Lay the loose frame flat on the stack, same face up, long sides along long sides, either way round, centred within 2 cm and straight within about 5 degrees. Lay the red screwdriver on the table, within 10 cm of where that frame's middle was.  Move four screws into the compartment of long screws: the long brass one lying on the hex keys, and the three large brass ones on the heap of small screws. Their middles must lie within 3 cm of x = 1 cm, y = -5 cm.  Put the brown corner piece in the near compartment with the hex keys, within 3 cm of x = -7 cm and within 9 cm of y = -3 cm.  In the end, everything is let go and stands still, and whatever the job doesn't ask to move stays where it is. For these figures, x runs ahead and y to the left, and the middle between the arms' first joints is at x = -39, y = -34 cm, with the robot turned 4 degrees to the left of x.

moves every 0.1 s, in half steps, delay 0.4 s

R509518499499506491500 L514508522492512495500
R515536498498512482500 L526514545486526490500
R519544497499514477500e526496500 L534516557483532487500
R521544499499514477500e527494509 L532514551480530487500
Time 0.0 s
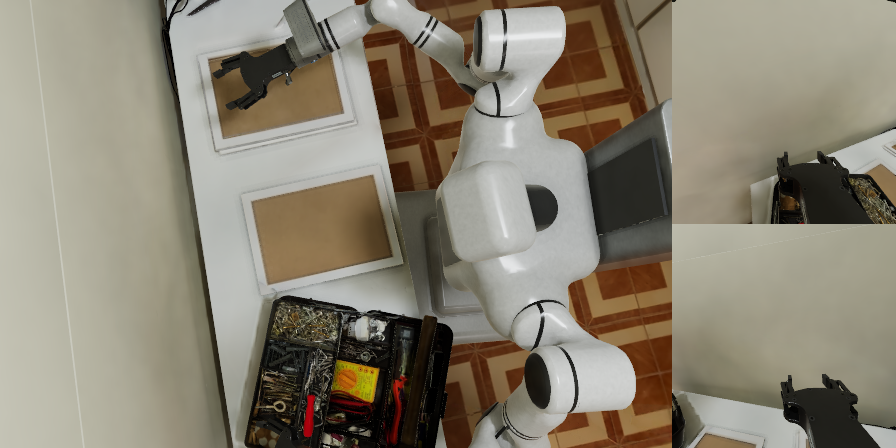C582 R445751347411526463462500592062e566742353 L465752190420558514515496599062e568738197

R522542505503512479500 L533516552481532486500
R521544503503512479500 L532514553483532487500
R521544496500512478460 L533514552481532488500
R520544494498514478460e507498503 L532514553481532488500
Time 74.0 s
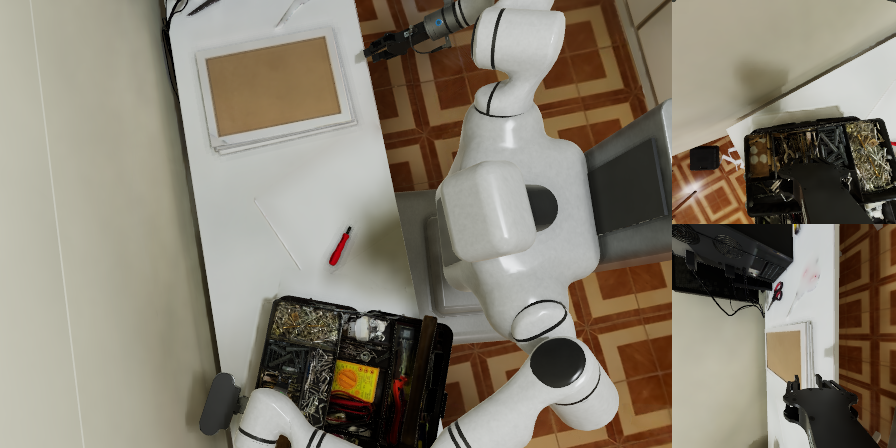C582 R518804390417553482552585512036e585710388 L473789207500600500529500596012e521695188

L523496544498492494500
L523496544500494496500
L533496552497484495500
L535496563498488494500
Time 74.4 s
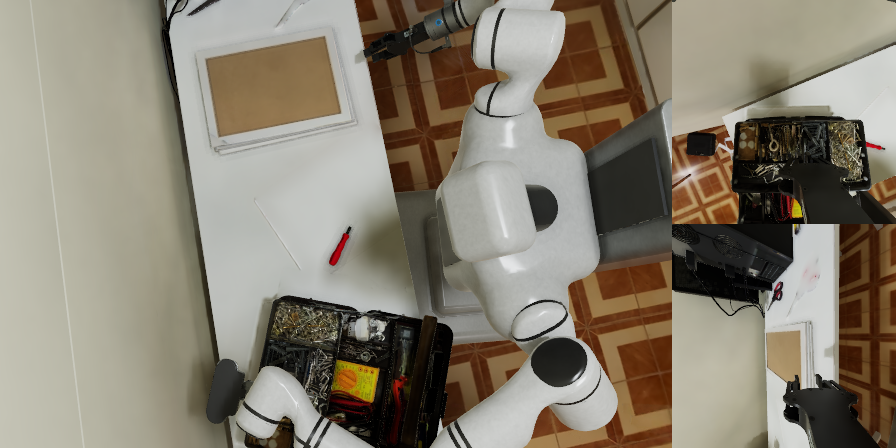C582 R518804390417553482552585512036e585710388 L478784215504600499518500598012e520693189

L523498544500494496500
L520498535500494496500
L520498532497492495500
L519498533498492497500e492514521
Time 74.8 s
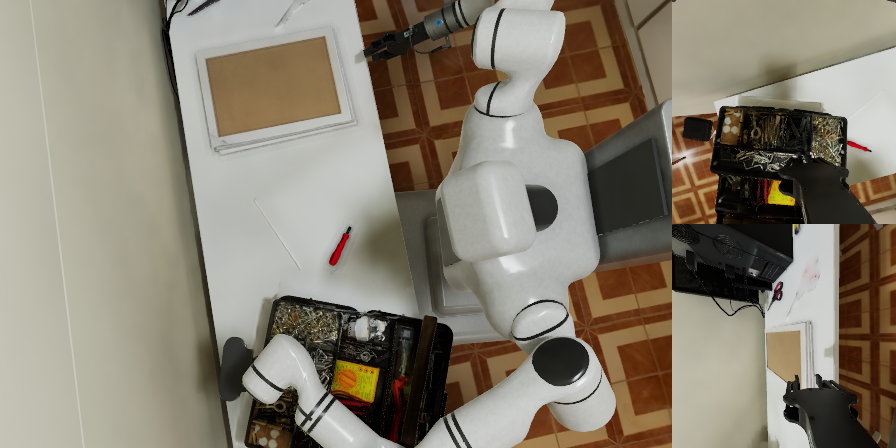C582 R518804390417553482552585512036e585710388 L484783226508600498508501600012e518694193

L515498528501494497500e495514515
L514500522501496497500
L511500517
L509498518501498497500
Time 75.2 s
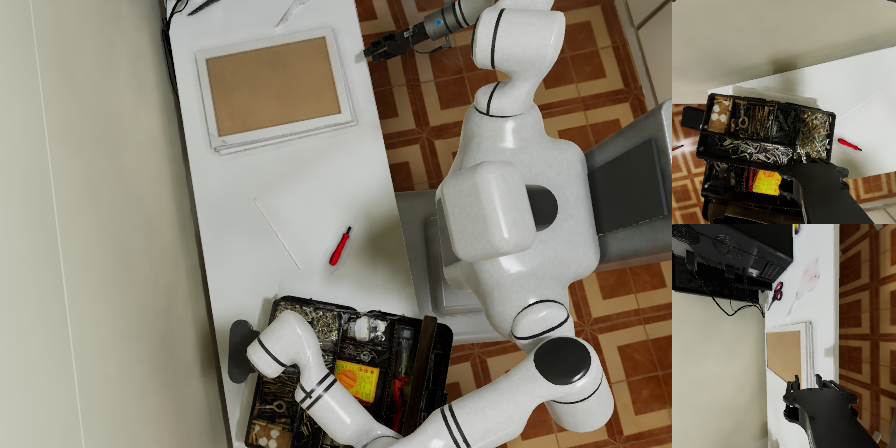C582 R518804390417553482552585512036e585710388 L488783233511599497501503600012e516694197

L510498515501496497500
L507498515
L507498515499498498500
L505498511
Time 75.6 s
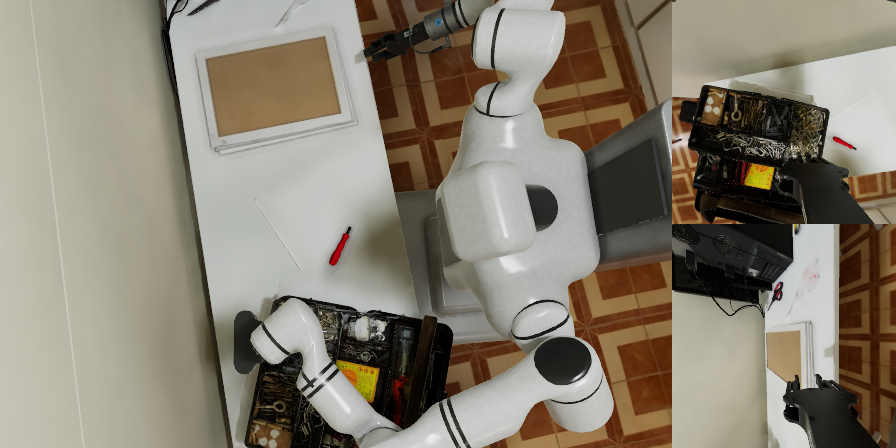C582 R518804390417553482552585512036e585710388 L491783237513599497498503600012e515696199

L502500506
hold
hold
hold
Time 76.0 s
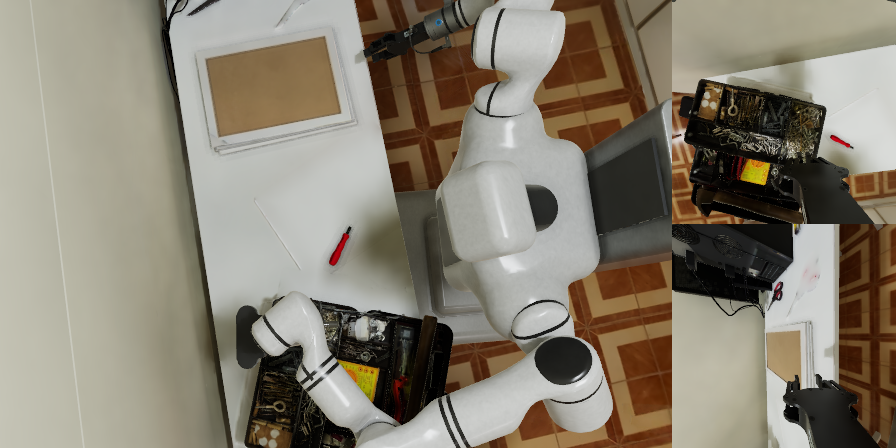C582 R518804390417553482552585512036e585710388 L492782239514599497496503600012e514696201

L497504499
L493508500
L490508499
L490508499
L490510499
L491510501
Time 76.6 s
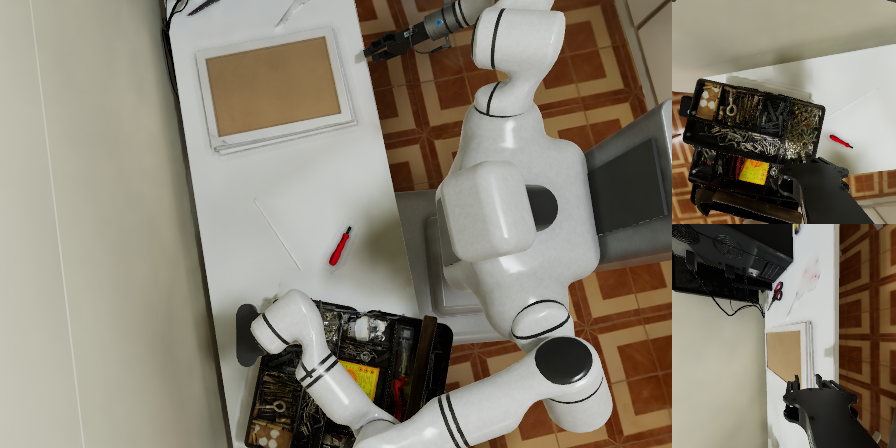C582 R518804390417553482552585512036e585710388 L492783239515599497496504600012e514696202

L491510501
L490510499
L492510498
L497512499
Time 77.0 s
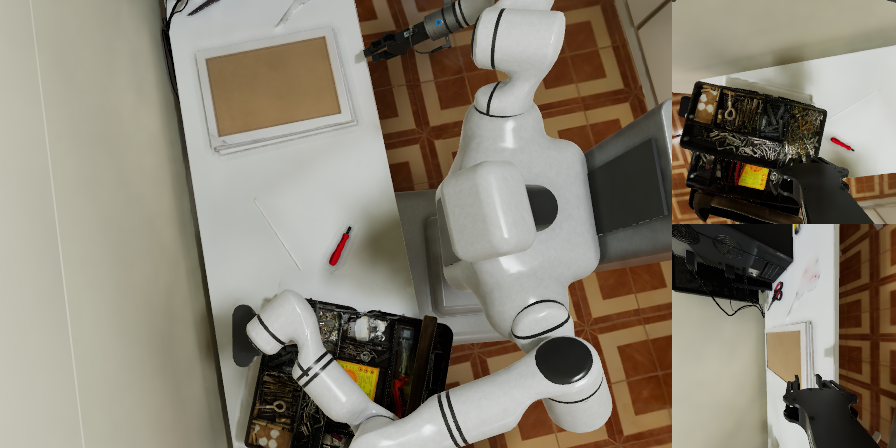C582 R518804390417553482552585512036e585710388 L490785239515599497496504600012e514697203

L500514500
L502512499
L502512499
L502514499
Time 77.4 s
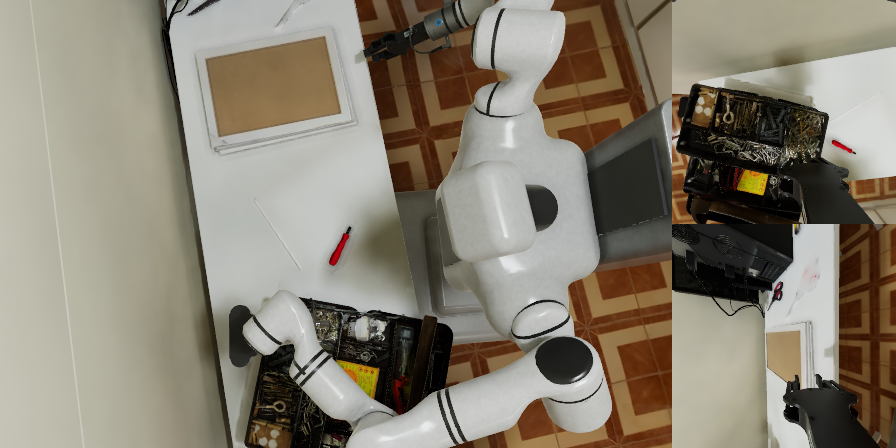C582 R518804390417553482552585512036e585710388 L489787239515599497496504600012e513698204

L502514499
L502510499
L501510502
L500510500
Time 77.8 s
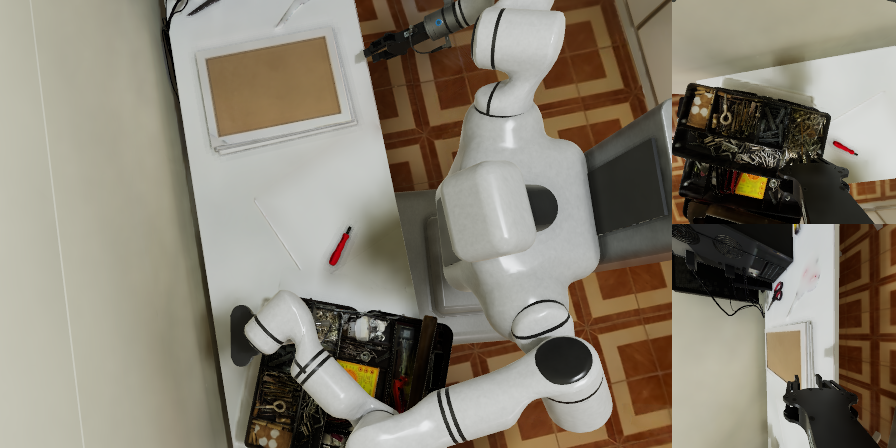C582 R518804390417553482552585512036e585710388 L489789239515599497496504600012e514699204

L502510499
L500500500
hold
hold
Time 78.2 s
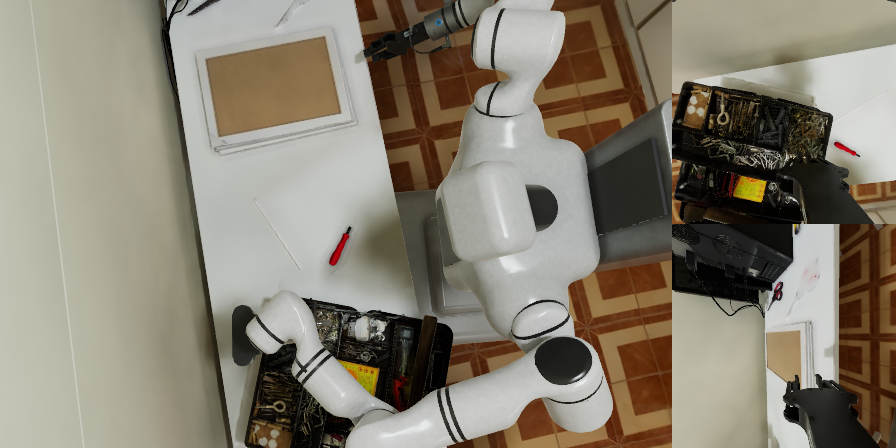C582 R518804390417553482552585512036e585710388 L489791239515599497496504600012e514700204

hold
L500502500
L500504500
L500504500
L502504499
L502504499500500500489
L500504500500500500489
hold
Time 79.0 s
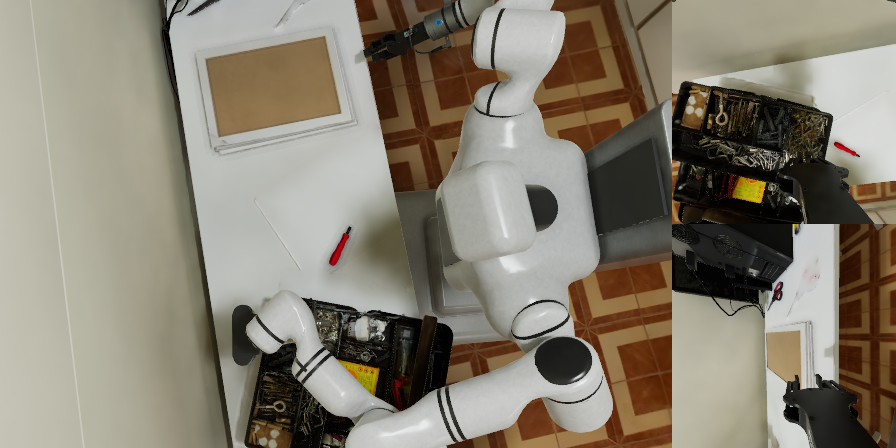C582 R518804390417553482552585512036e585710388 L489791239515599497496503600011e514700204

hold
hold
hold
hold
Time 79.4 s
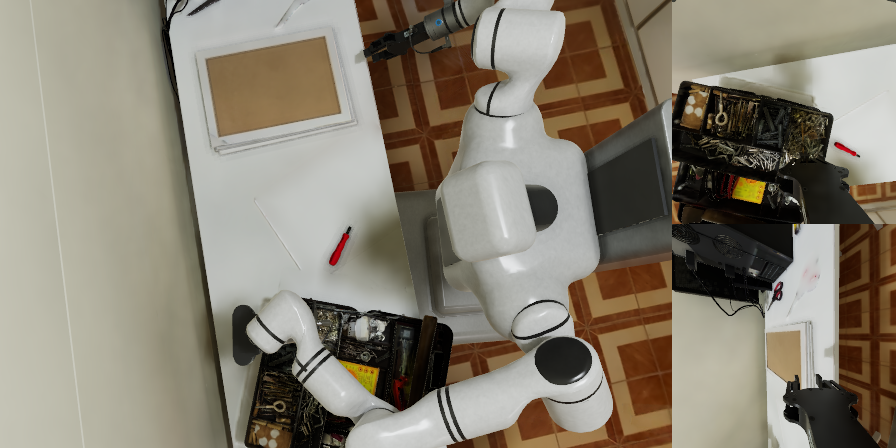C582 R518804390417553482552585512036e585710388 L489791239515599497496503600004e514700204

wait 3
L496478498
L491454496
L474460474502504506497
L464480447503508508497
L463490434503508508497
L463492434501506509497
L463496434502506511497
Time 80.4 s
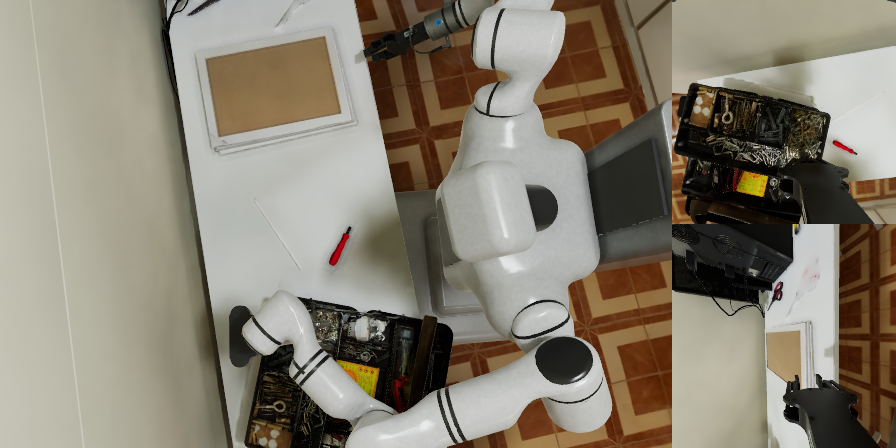C582 R518804390417553482552585512036e585710388 L488787238515599497497503600004e514698203

L462498432504506510497
L475498454
L478498457500502504497
L472498456502506506497
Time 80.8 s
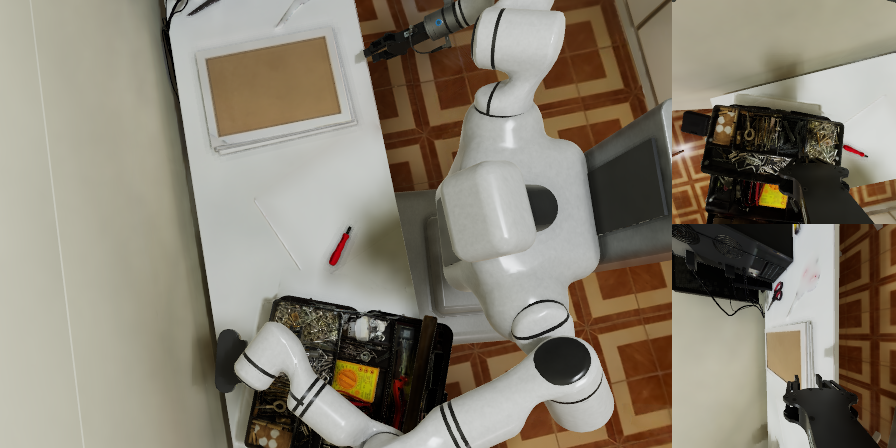C582 R518804390417553482552585512036e585710388 L481785226509600498505502600004e516695197

L472498452502502506497
L477498460502502506497
L483498470
L488508481502500503497
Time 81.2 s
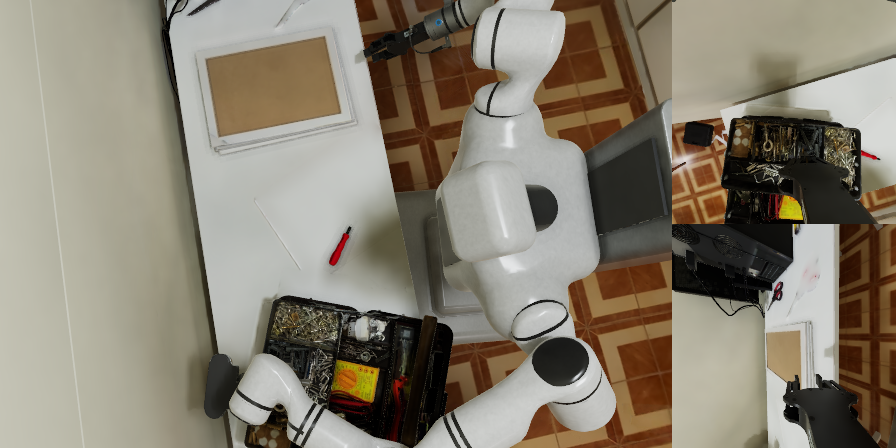C582 R518804390417553482552585512036e585710388 L476785216505600499509501600004e518694192

L492514491
L496514493
L497514495500502500497
L497514495
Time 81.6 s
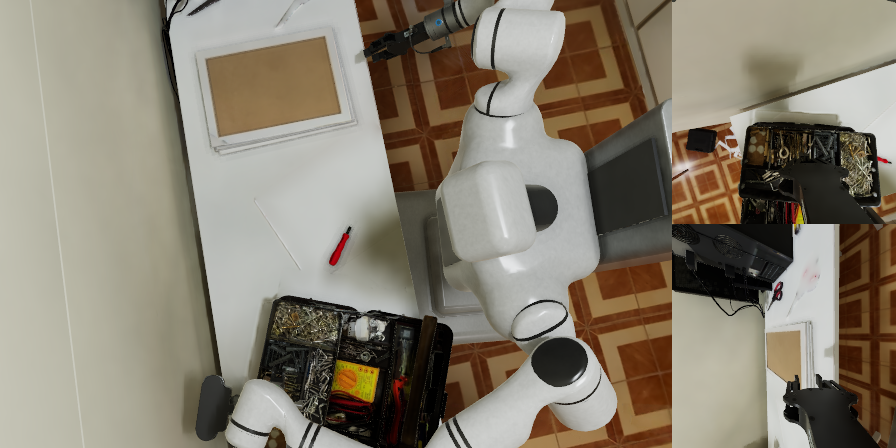C582 R518804390417553482552585512036e585710388 L472785209501600499511501599004e519694190

L497514495
L496512493501500502497e504516500
L498508497e506514498
L503506501
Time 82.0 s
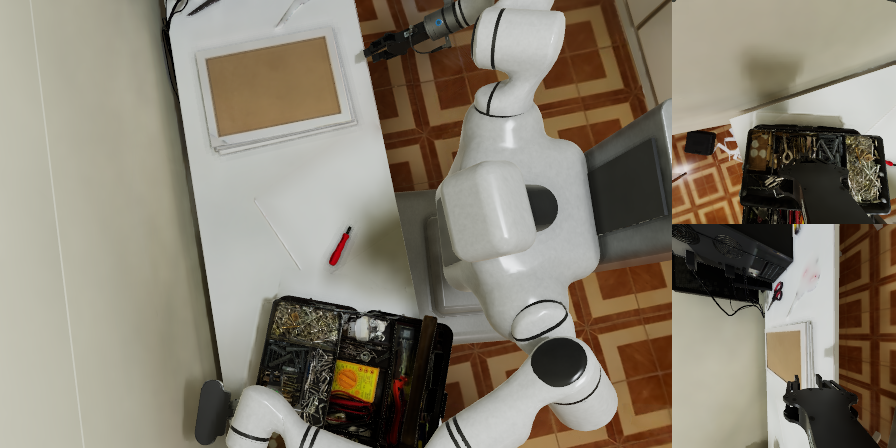C582 R518804390417553482552585512036e585710388 L471788207501600500512500599004e520695190

hold
hold
hold
L498498501500502500514
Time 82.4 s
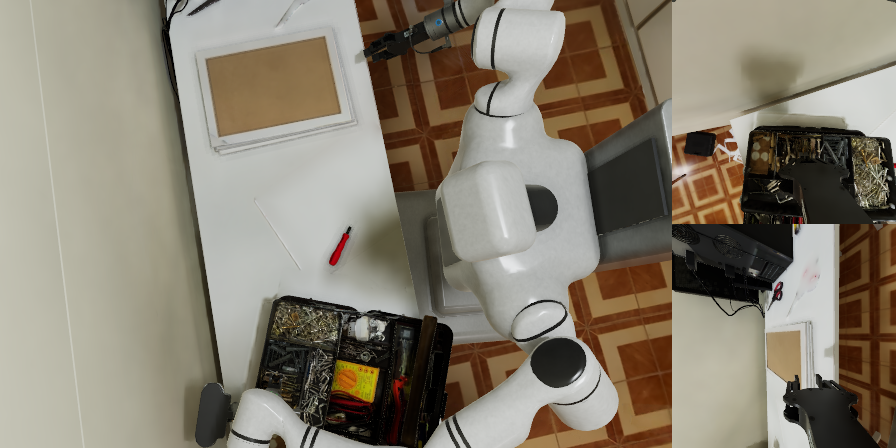C582 R518804390417553482552585512036e585710388 L470790206500600500512500599004e520697191

L498498501500500500508
L498498501500500500505
hold
hold
hold
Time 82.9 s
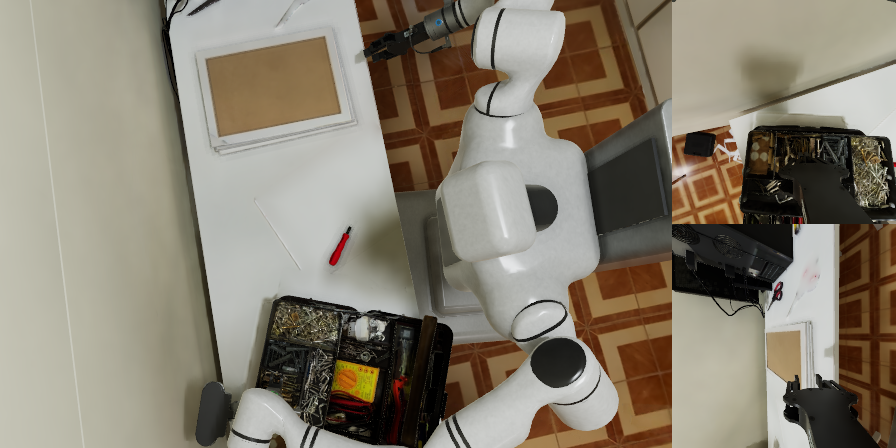C582 R518804390417553482552585512036e585710388 L470790206500600500513500599009e520698191

L500480504500504500500
L504462510500508500500
L501468521502520499500
L504486526502532496500
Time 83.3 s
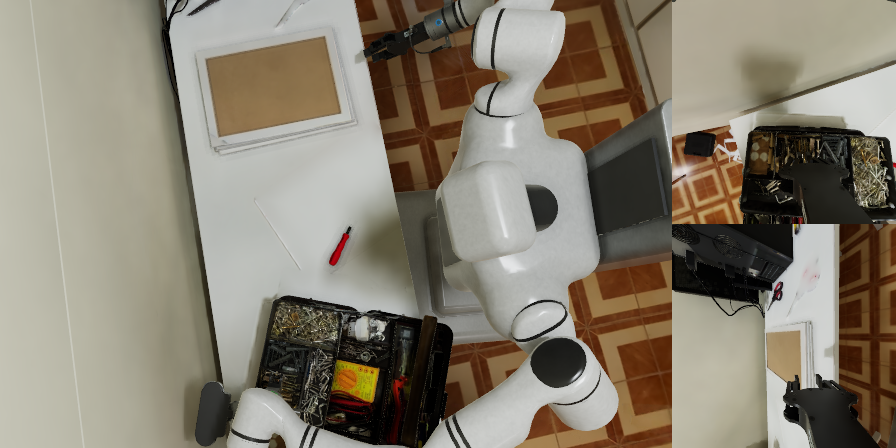C582 R518804390417553482552585512036e585710388 L470790206500600500513500599012e520697191

L507496533502536496500
L508500535502536496500
L509500537501538494517
L508500535501536494517
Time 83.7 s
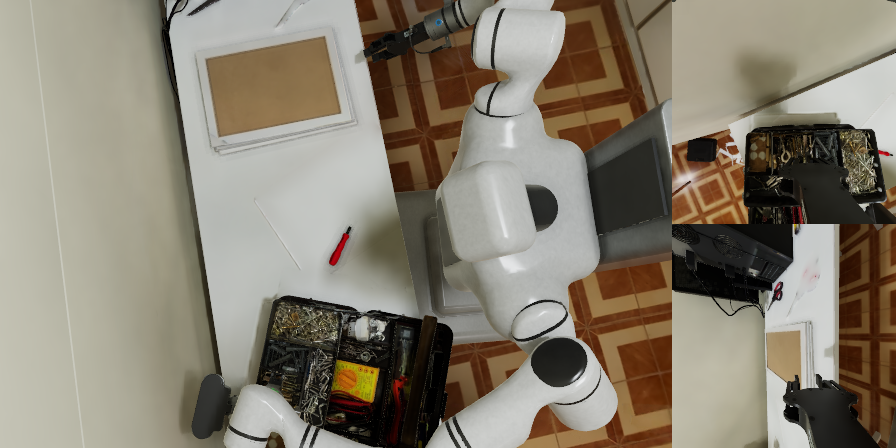C582 R518804390417553482552585512036e585710388 L471785209501600501524499597012e519695191

L509500537502536496512
L508500535502536496500
L509500537501538494500
L509500537501538494500
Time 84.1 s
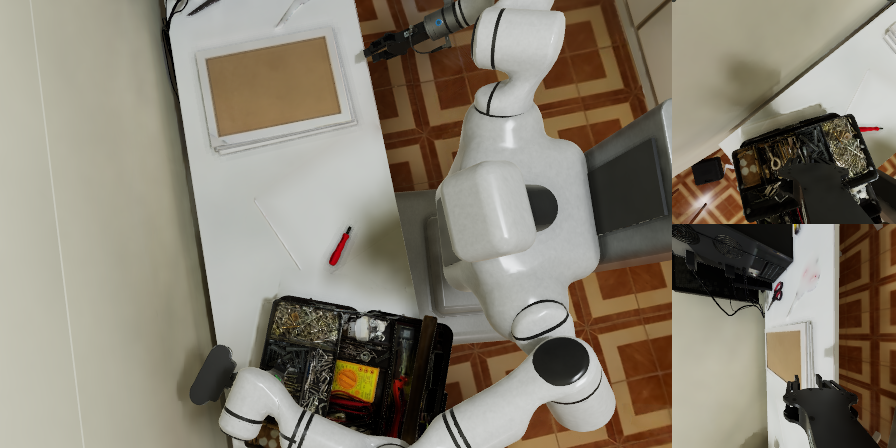C582 R518804390417553482552585512036e585710388 L472784216505600501549497587021e517695195

L509500537502538496500
L508500535502536496500
L510500534501536494500
L509500537501536494500
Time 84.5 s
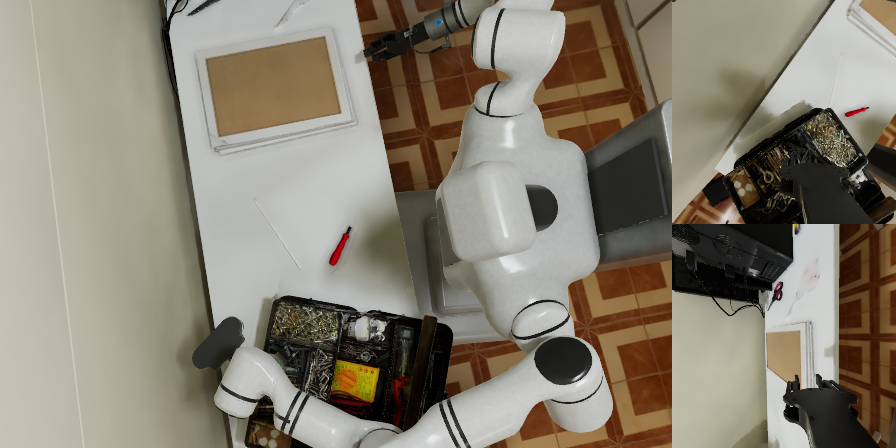C582 R518804390417553482552585512036e585710388 L474784223508600501571494570028e514695200

L505500523501520497500
L505500518501518497500
L506500517501522497500
L507500522501522497500
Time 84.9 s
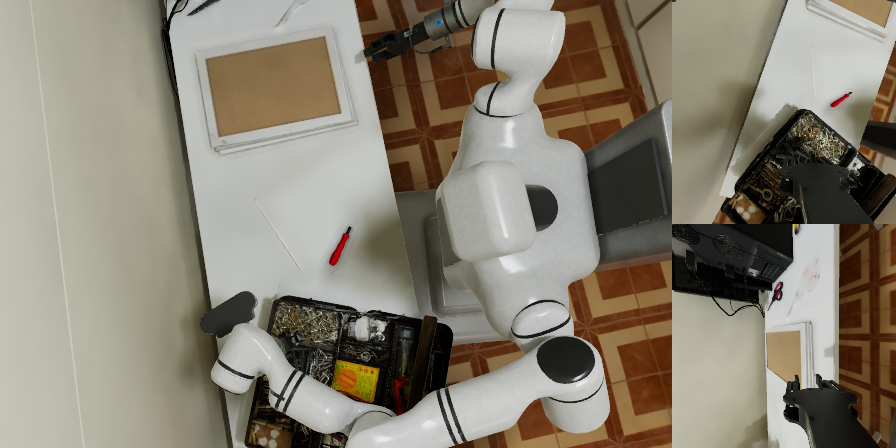C582 R518804390417553482552585512036e585710388 L475784230511599500587490548028e512694205

L505500511499514498500
L504500510499510498500
L503500512501512497500
L504502514501514497500
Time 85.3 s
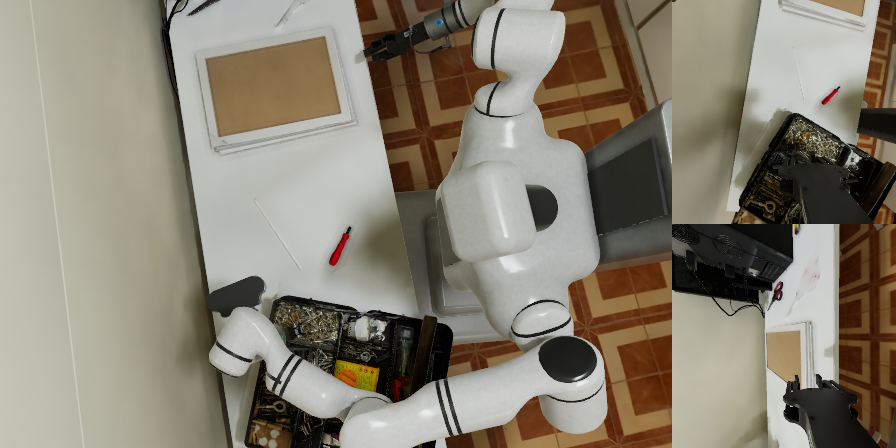C582 R518804390417553482552585512036e585710388 L476784235513599499593488534028e511694209

L504502514502516499500
L504500514502516499500
L503500508499508498500
hold
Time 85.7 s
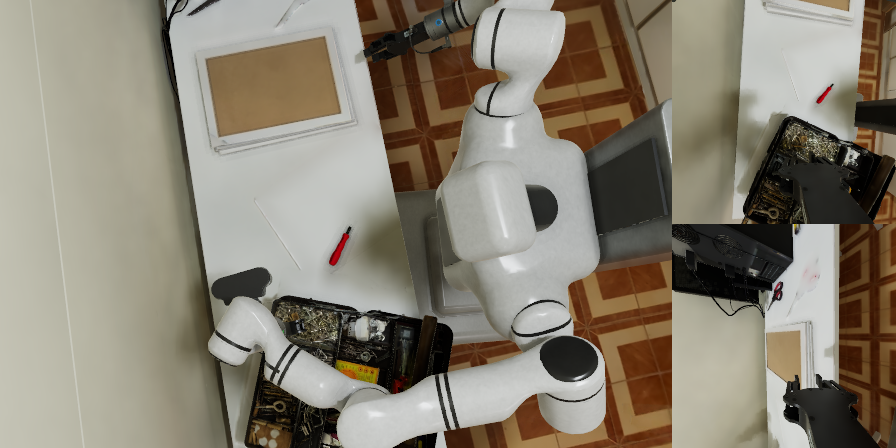C582 R518804390417553482552585512036e585710388 L477784237514599498596487525028e510694212

hold
hold
hold
hold
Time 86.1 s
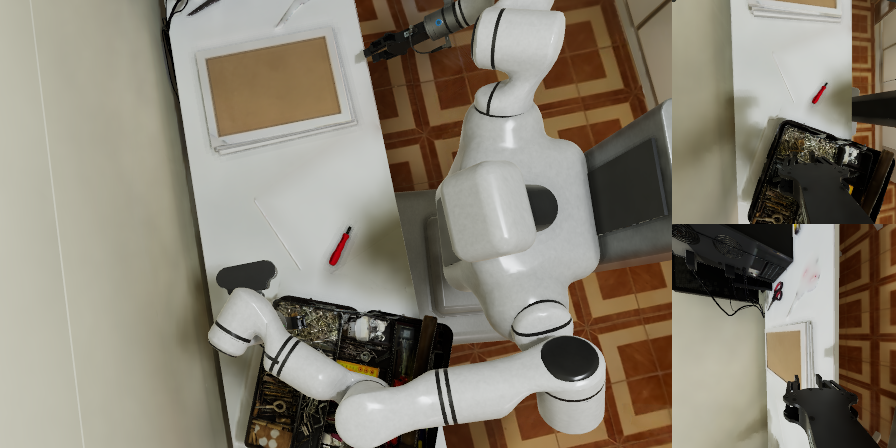C582 R518804390417553482552585512036e585710388 L477784239514599498597486517028e509694215

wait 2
L500504504
L501508509
L499508510
L499508510
L499508510
L501508509
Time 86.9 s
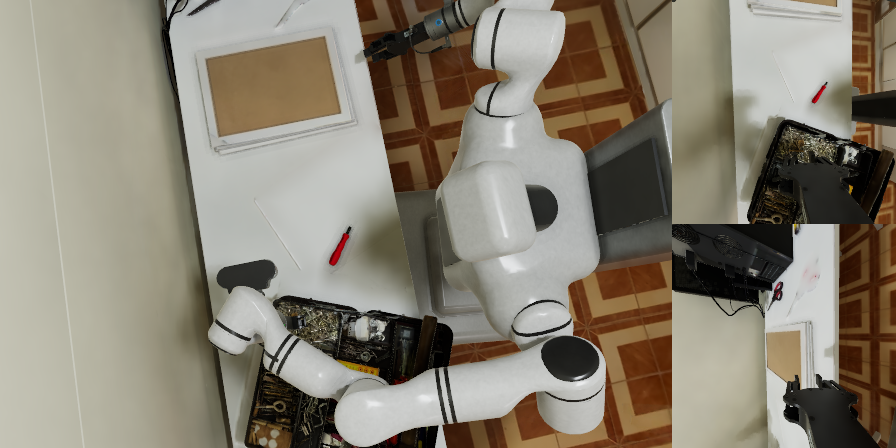C582 R518804390417553482552585512036e585710388 L477784240515599497597486517028e509694215

L500510507
L499510510
L499510510
L500512504
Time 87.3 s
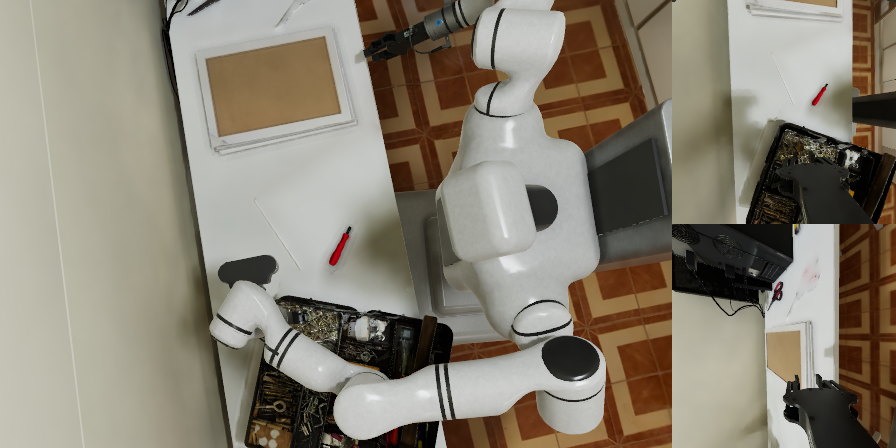C582 R518804390417553482552585512036e585710388 L478786242515599497597486517028e509695217

L500514500
L502512499
L503512501
L502514499
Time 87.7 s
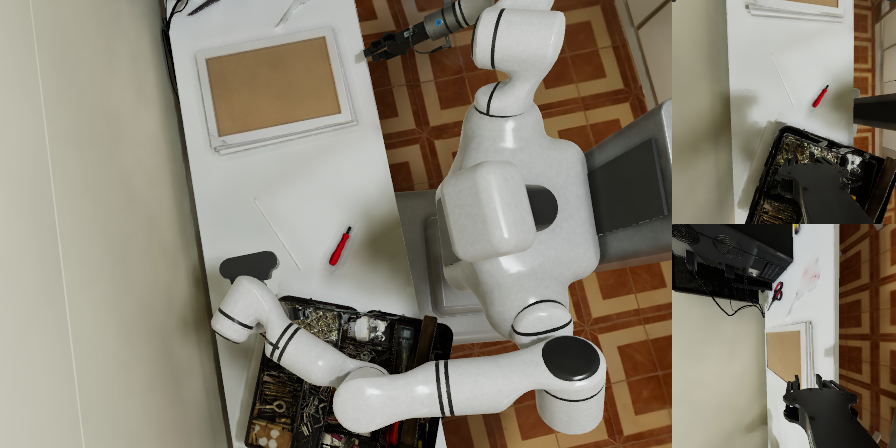C582 R518804390417553482552585512036e585710388 L478788243515599497597486517028e509696219

L502514499
L502512499
L502510499
L502510499
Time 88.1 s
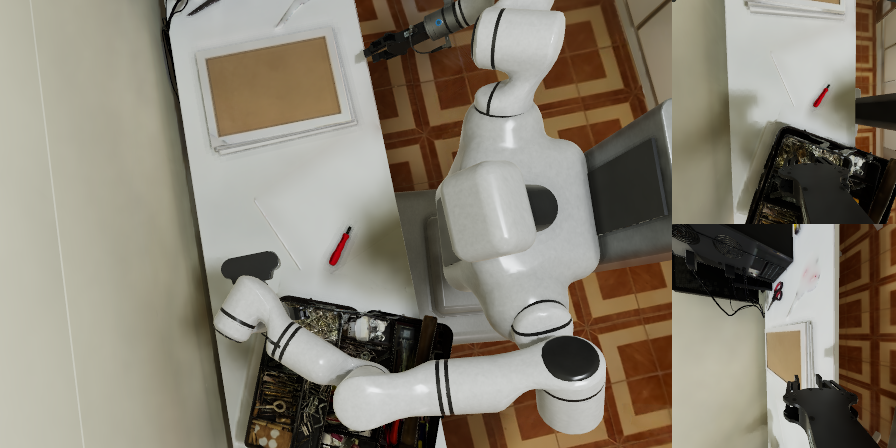C582 R518804390417553482552585512036e585710388 L478790243515599497597486517028e510697219

L502512499
L500500500
hold
hold
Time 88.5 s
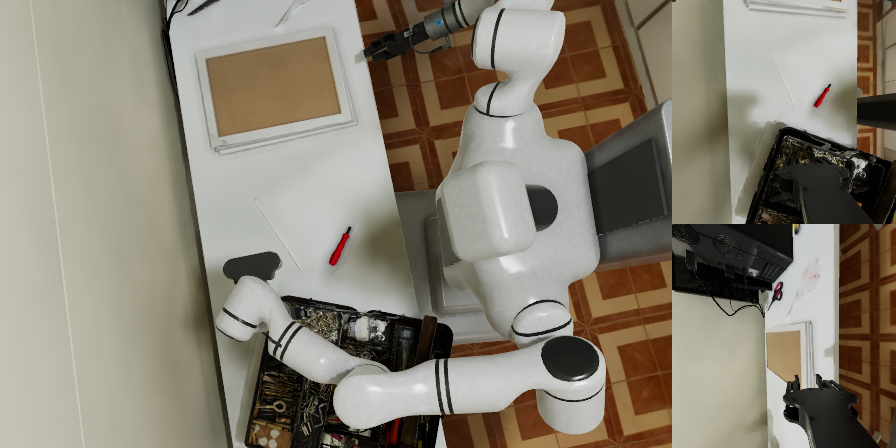C582 R518804390417553482552585512036e585710388 L478792244515599497597486517028e510698219

hold
L500502500
L500506500
L502508499500500500492
L502508499500500500492
L502508499500500500474
L502506499500500500478
L496504498501500502488
L496504498501500502488
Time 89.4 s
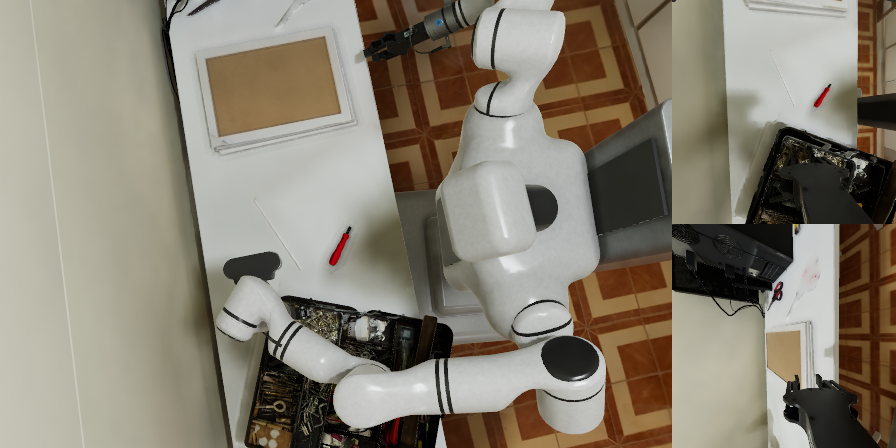C582 R518804390417553482552585512036e585710388 L478792244515599497597486517024e510698219

L496504498500500500488
L496504498
L496504498
L497504499
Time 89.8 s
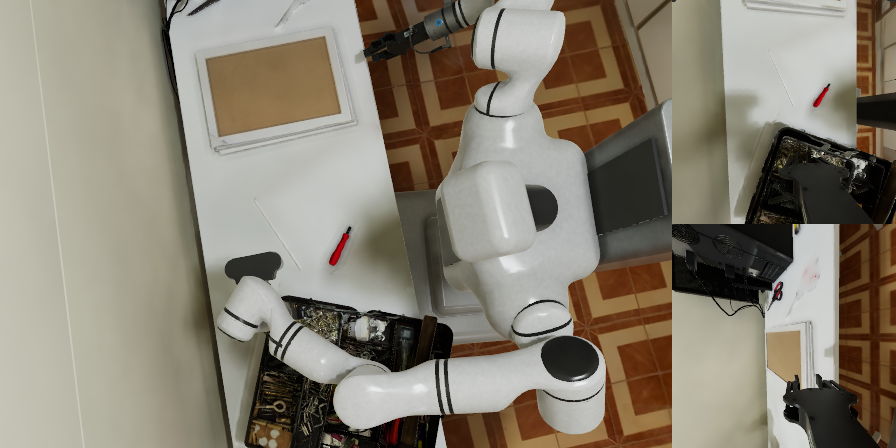C582 R518804390417553482552585512036e585710388 L479793244515599497597485517013e510698219

L497504499
L496504498
L496504498
L497504499
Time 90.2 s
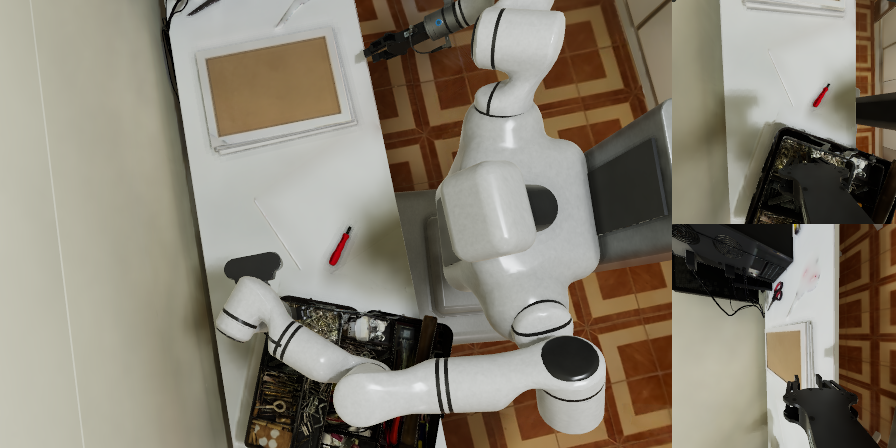C582 R518804390417553482552585512037e585710388 L479793244516599497597485517013e510698220

L497504499
L493482500
L490458499
L493446485500500504490
L501450471502500506490
L515472445503500508490
L521490432501498509490
L525498427501498509490
L524498430501500509490
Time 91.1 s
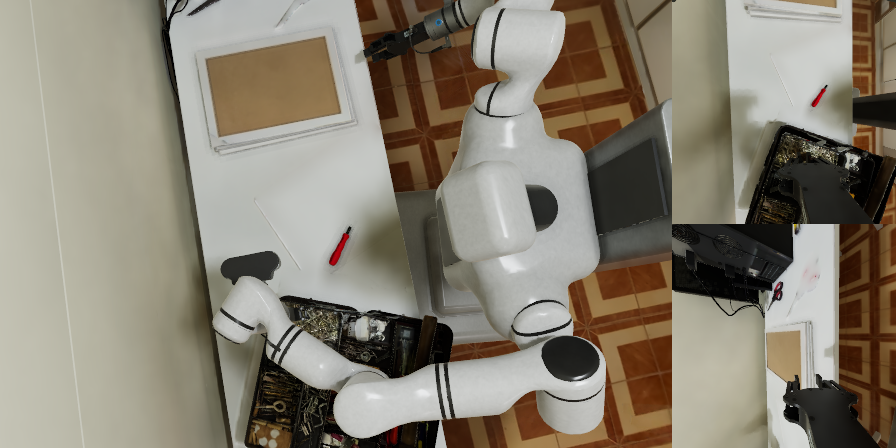C582 R518804390417553482552585512037e585710388 L478785242514599497598487517013e510695215

L525500427502500511490
L523500431501498509490
L521504437503498508490
L516508450503498508490e545514452
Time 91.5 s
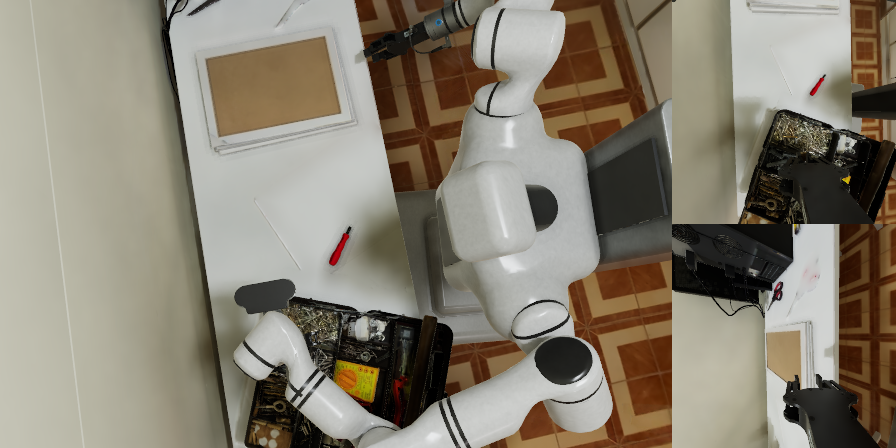C582 R518804390417553482552585512037e585710388 L483783230509600498598492517013e515695198

L515510457e539514464
L515510467499500503490
L506504480
L501510490
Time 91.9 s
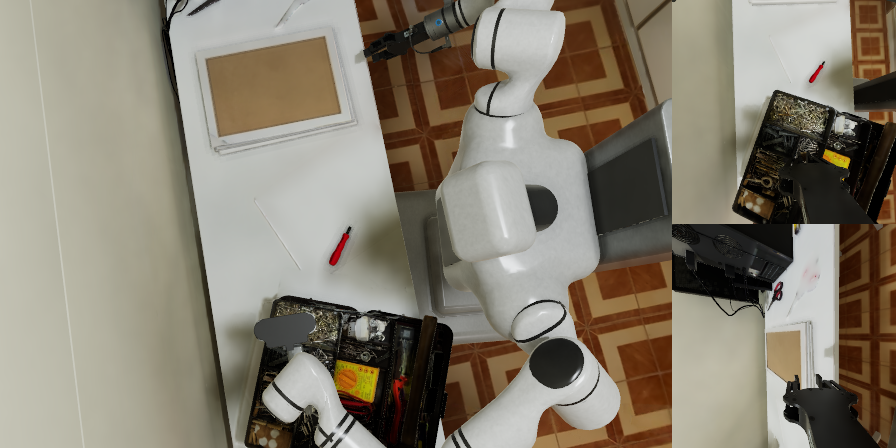C582 R518804390417553482552585512037e585710388 L487783218502600500599498516013e524695184

L498514497
L500516500
L500516500
L500516500
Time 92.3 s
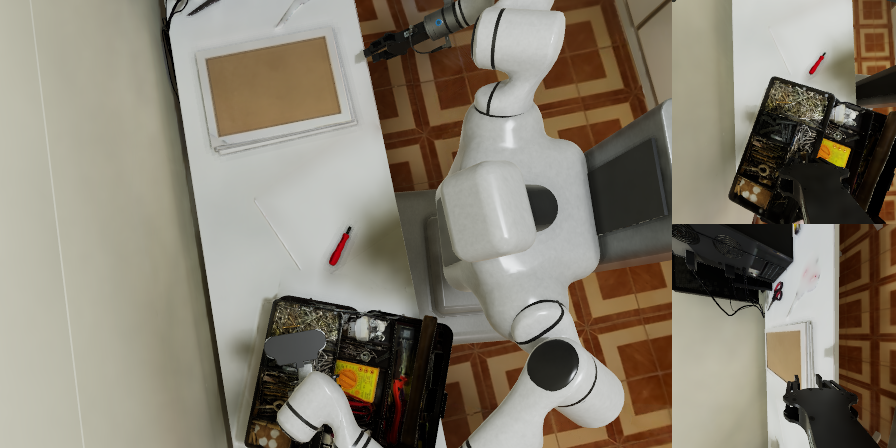C582 R518804390417553482552585512037e585710388 L490785213501600499599499517013e530697179

L502516499
L500514500
L500508500
hold
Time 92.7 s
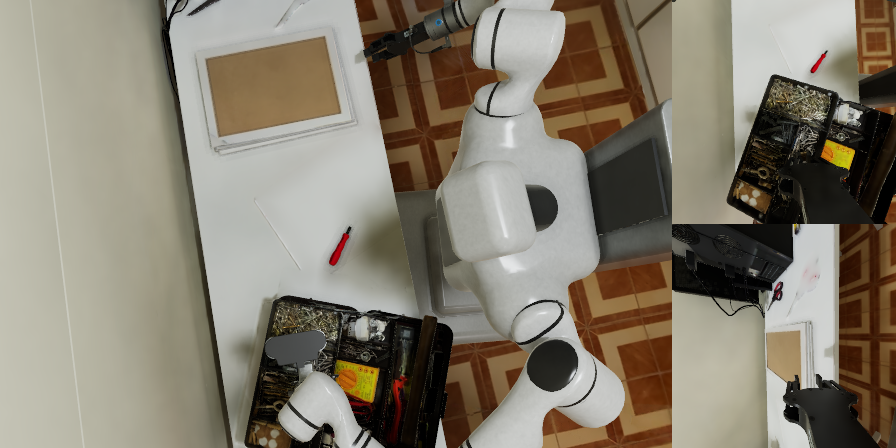C582 R518804390417553482552585512037e585710388 L490788212500600500599500517013e530698180

hold
hold
L499500498501500502514
L499500498501500502508
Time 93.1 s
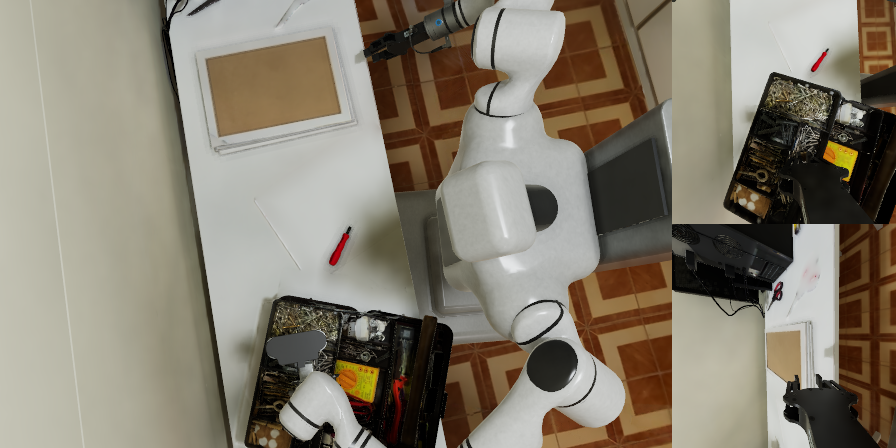C582 R518804390417553482552585512037e585710388 L490790212500600500599500517013e530699180

L499500498500500500506
hold
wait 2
L499476503
L499452506
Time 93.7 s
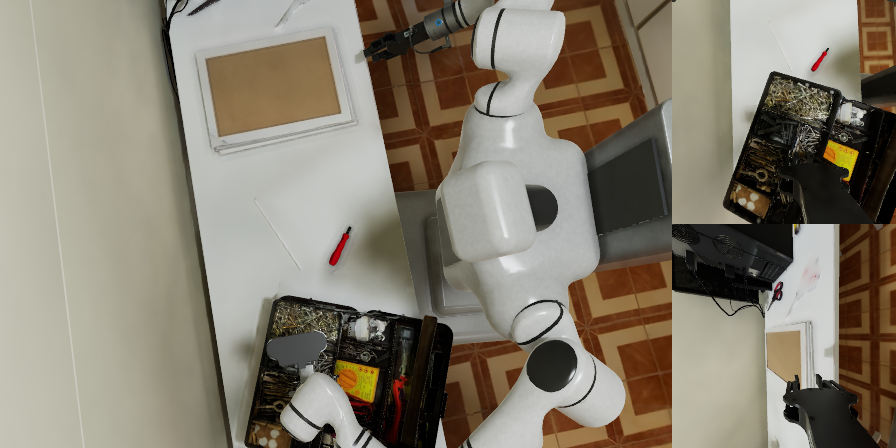C582 R518804390417553482552585512037e585710388 L490790212500600500599500517021e531699180

L492458510498484501500
L491480513497470499500
L491494520496468498500
L490498525496466498500
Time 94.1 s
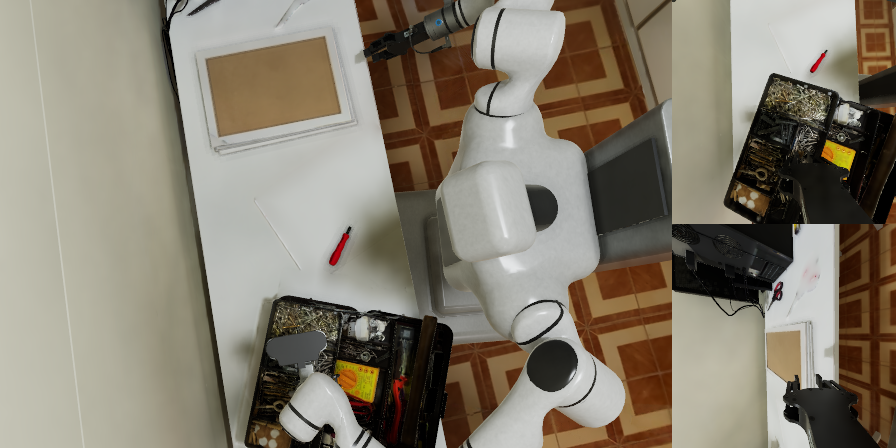C582 R518804390417553482552585512037e585710388 L490787213501600500599499517021e530698180

L491500527498466497500
L493502526498466497500
L490502525496464498491
L489502528496464498491
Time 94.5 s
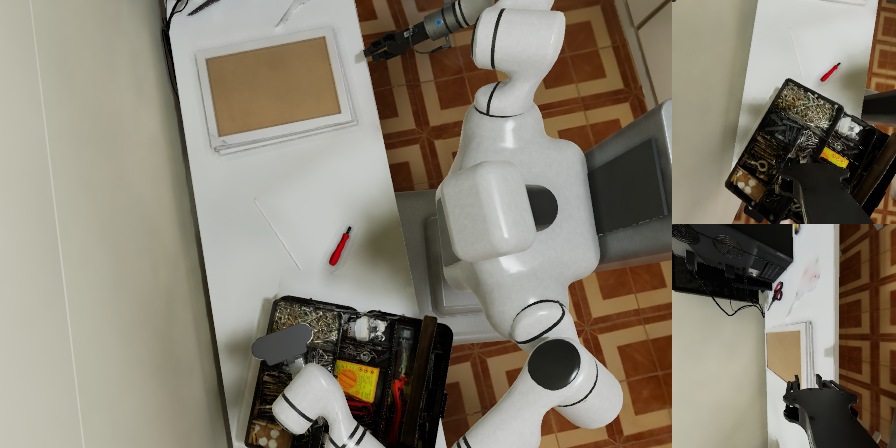C582 R518804390417553482552585512037e585710388 L488783216501600498593499538021e527696182

L491502527496466498494
L491502527498466497500
L490502525498466497500
L490500525496464498500
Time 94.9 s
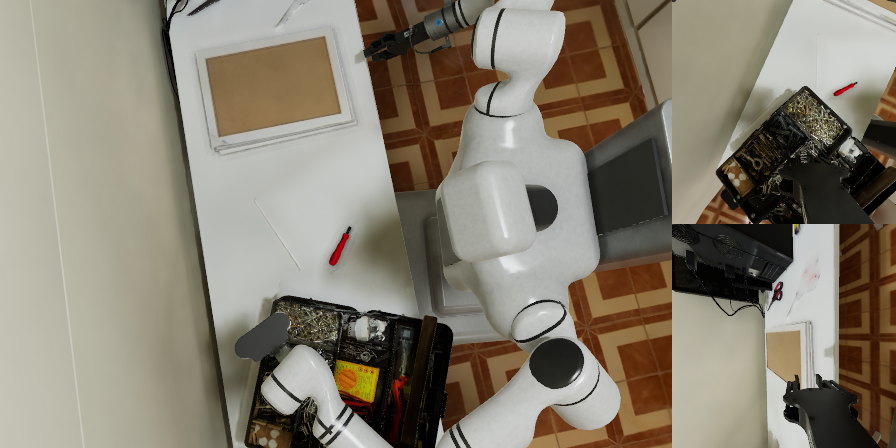C582 R518804390417553482552585512037e585710388 L486783221504600497579499562016e522697188

L491500527496464498500e483514537
L489502528498466497500e486514537
L494504528497464495500
L493502526496464498500
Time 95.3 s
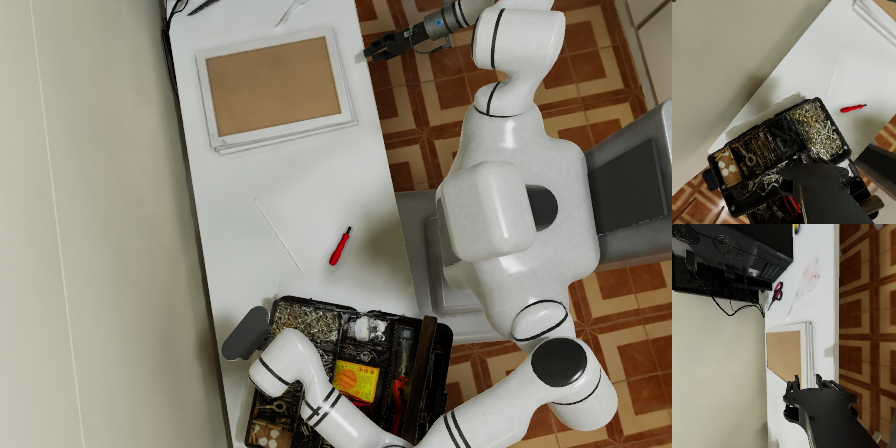C582 R518804390417553482552585512037e585710388 L485784225507600496560499580013e519698194

L491500527496466498500
L491502527498466497500
L495500518499480498500
L495500515497482499500
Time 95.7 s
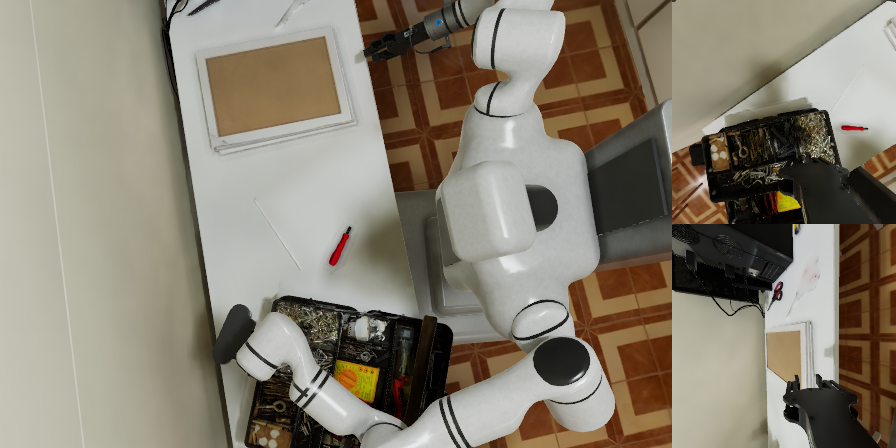C582 R518804390417553482552585512037e585710388 L483784230510599496535500594013e515700201

L495500515497476499500
L495502518499478498500
L496502509499488498500
L496500509499488498500
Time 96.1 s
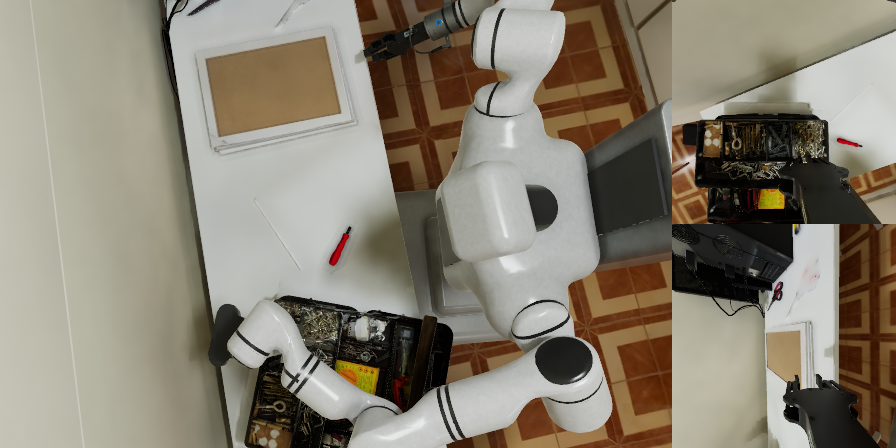C582 R518804390417553482552585512037e585710388 L481784235512599496516502599013e513700206

L493500512499484498500
L494500513497482499500
L495500515497482499500
L498500508500492500500
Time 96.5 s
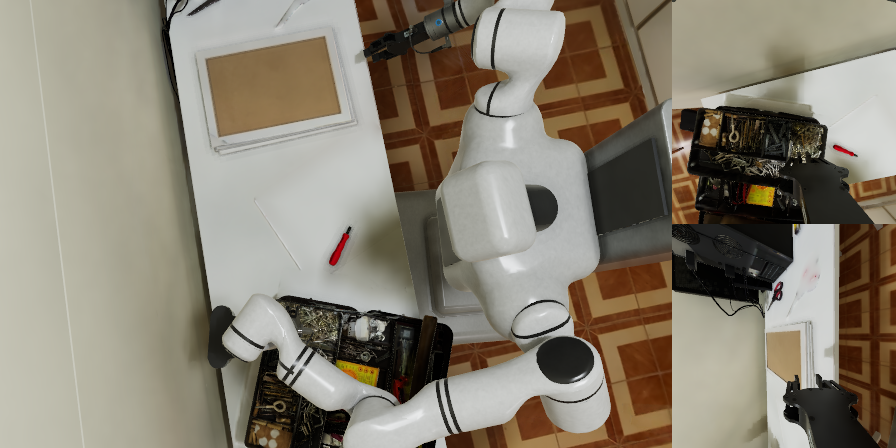C582 R518804390417553482552585512037e585710388 L481784237514599497502503600013e512700209

hold
hold
hold
hold
